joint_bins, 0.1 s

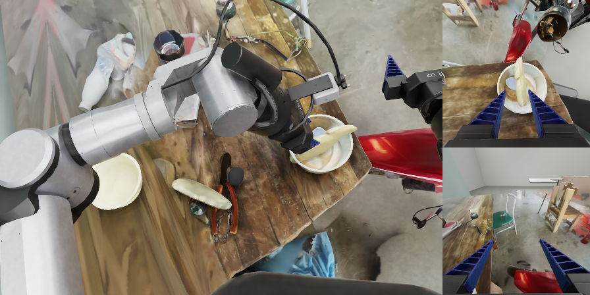R joints -25 -15 -9 -128 -16 71 -87, 542 -230 191, 96 12 -27, 13 -99 1, 103. L joints -88 47 -70 -91 92 54 98, 443 -47 89, 17 -55 -82, -95 -31 1, 51. Camera 144 -2 714, 38 20 -90, 8 -98 -18

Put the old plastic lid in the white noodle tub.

128 128 128 128 128 128 128 255 125 132 126 122 129 135 121 128
